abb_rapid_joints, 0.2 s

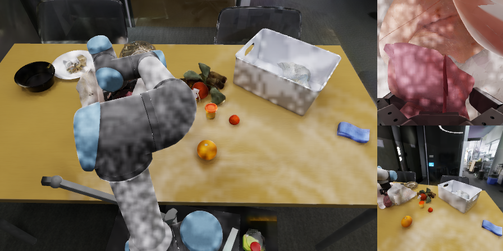R joints -152 -72 94 -113 -98 -3, 477 372 74, 7 -12 -99, 52 -84 14, 85. Camera -214 -2 852, 61 10 -78, 16 -99 -1
MoveAbsJ [-151.5,-71.9,94.2,-112.6,-98.1,-3.1], vmax, fine, tool0;
g_MoveTo 84.8;

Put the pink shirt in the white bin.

MoveAbsJ [-151.4,-72.0,93.9,-112.3,-98.1,-3.4], vmax, fine, tool0;
g_MoveTo 50.0;
